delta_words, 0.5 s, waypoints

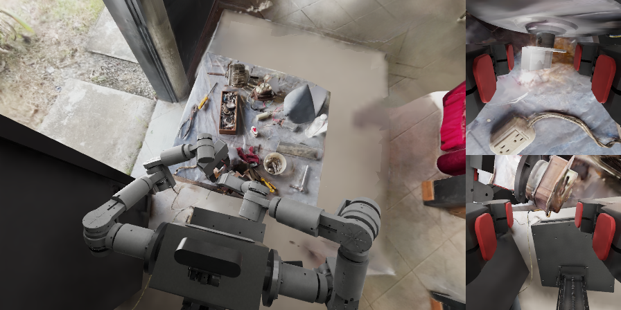R -12 1099 181, -20 96 17, 89 25 -37, 106. L -81 1270 304, 8 99 -7, -68 0 -74, 106. Camera 1303, 0 95 30, 100 0 0

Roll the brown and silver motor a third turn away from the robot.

R left 2 near 2 tipnear 1 cw 2 L right 4 down 2 near 3 tipaway 0 close 1
